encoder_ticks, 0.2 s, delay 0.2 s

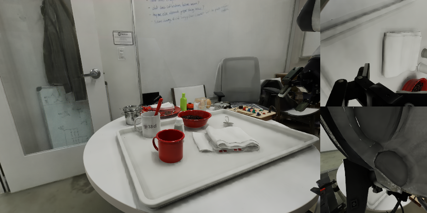R joints -4 7 -35 -146 52 124 -55, 374 -144 154, 23 58 -78, 32 71 62, 84. Camera 136 480 301, 85 -46 -25, -48 -87 -5
2004,2126,1654,389,2637,3461,1426,84

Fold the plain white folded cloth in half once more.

1965,2267,1683,458,2792,3382,1308,84
